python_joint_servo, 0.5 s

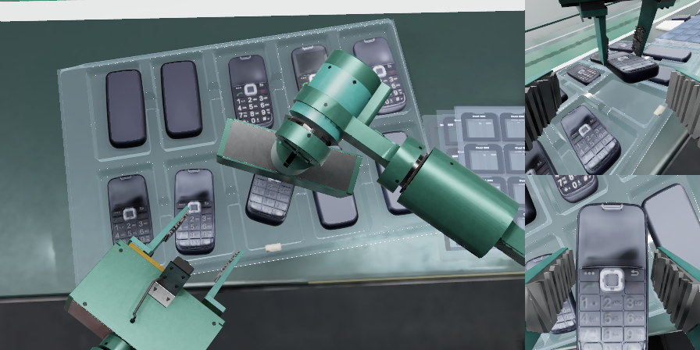R joints -55 101 53 -63 -1 83 70, 438 -25 97, 33 5 -94, -27 -95 -14, 54. L joints 84 82 -23 -75 80 43 -91, 335 64 126, 80 -54 -26, -60 -77 -21, 73. Camera 25 6 1051, 39 -1 -92, -3 -100 0
right.servo_j([-0.961, 1.767, 0.927, -1.095, -0.011, 1.442, 1.229])
right.gripper.move(0.054)
left.servo_j([1.457, 1.440, -0.397, -1.301, 1.393, 0.751, -1.596])
left.gripper.move(0.073)

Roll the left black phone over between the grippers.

right.servo_j([-0.993, 1.726, 1.037, -1.263, 0.021, 1.617, 1.502])
right.gripper.move(0.044)
left.servo_j([1.375, 1.584, -0.386, -1.158, 1.354, 0.750, -1.569])
left.gripper.move(0.072)
